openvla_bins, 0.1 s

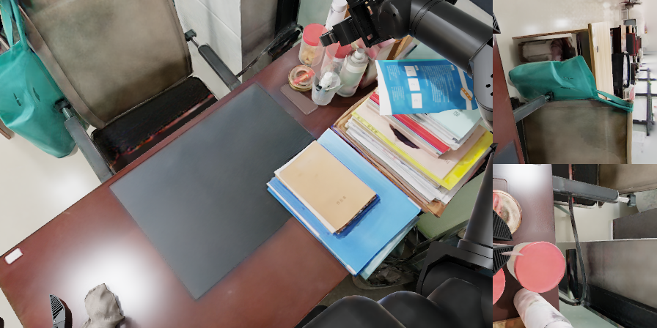R 211 -332 1023, -35 -8 93, 79 -56 25, 4. L -409 253 718, -37 -71 60, 92 -35 16, 94. Camera 965, 0 -41 -91

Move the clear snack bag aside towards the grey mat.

126 124 116 128 128 128 0 128 128 128 128 128 128 255
